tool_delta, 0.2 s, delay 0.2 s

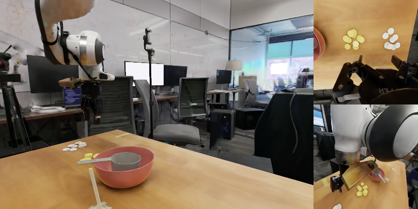R -265 170 732, -4 100 -1, -69 -2 72, 84. Camera 285, 0 14 99, 100 2 0

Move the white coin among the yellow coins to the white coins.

R491494506502496500500
